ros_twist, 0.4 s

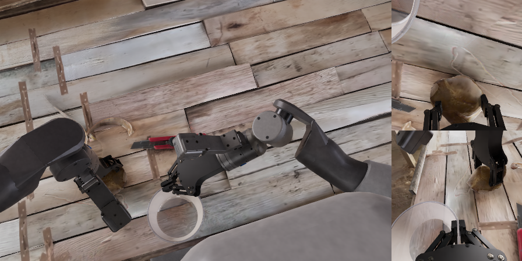R 257 94 60, -11 88 -46, 99 5 -14, 4. L 318 224 32, 0 0 -100, -35 94 0, 61. Camera 130 64 814, 29 -8 -95, -27 -96 0

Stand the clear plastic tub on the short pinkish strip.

right_twist: {linear: {x: 0.002, y: -0.003, z: 0.019}, angular: {x: -0.01, y: 0.00, z: -0.01}}
right_gripper: {position: 0.000}
left_twist: {linear: {x: 0.002, y: 0.001, z: 0.022}, angular: {x: 0.00, y: 0.00, z: 0.00}}
left_gripper: {position: 0.072}
